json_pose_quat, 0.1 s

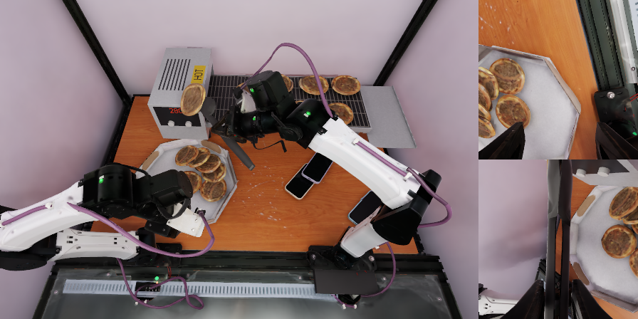R 244 71 352, 23 81 -54, 25 -58 -77, 18. L 52 160 237, 13 -26 -96, -94 28 -21, 50. Camera -147 1 851, 52 2 -85, 2 -100 -2
{"right": {"position": [0.244, 0.071, 0.352], "rotation": [0.453, -0.874, -0.059, -0.164], "gripper": 0.018}, "left": {"position": [0.052, 0.160, 0.237], "rotation": [0.021, 0.580, -0.801, 0.145], "gripper": 0.050}}

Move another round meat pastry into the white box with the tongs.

{"right": {"position": [0.209, 0.100, 0.341], "rotation": [0.521, -0.844, -0.083, -0.095], "gripper": 0.012}, "left": {"position": [0.052, 0.149, 0.256], "rotation": [0.063, 0.565, -0.807, 0.161]}}
